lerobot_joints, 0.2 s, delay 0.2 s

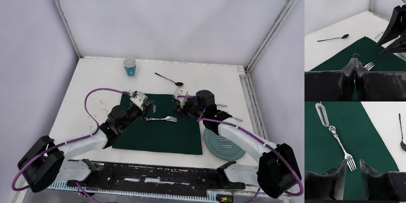R joints 27 72 42 -2 -23 -25, 299 -89 162, 52 71 -47, 85 -49 19, 28. L joints -43 71 30 40 -1 1, 293 32 219, 74 -68 -3, -68 -74 0, 1. Camera -162 28 930, 55 0 -84, 1 -100 1
{"right_j1.pos": 27.0, "right_j2.pos": 71.5, "right_j3.pos": 42.5, "right_j4.pos": -2.0, "right_j5.pos": -22.5, "right_j6.pos": -25.4, "right_grip.pos": 32, "left_j1.pos": -43.4, "left_j2.pos": 71.1, "left_j3.pos": 29.7, "left_j4.pos": 40.2, "left_j5.pos": -1.0, "left_j6.pos": 0.6, "left_grip.pos": 1}

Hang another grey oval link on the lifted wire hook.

{"right_j1.pos": 17.5, "right_j2.pos": 81.2, "right_j3.pos": 56.4, "right_j4.pos": -31.8, "right_j5.pos": -27.6, "right_j6.pos": -49.4, "right_grip.pos": 32, "left_j1.pos": -43.4, "left_j2.pos": 71.2, "left_j3.pos": 29.7, "left_j4.pos": 40.3, "left_j5.pos": -1.0, "left_j6.pos": 0.6, "left_grip.pos": 0}
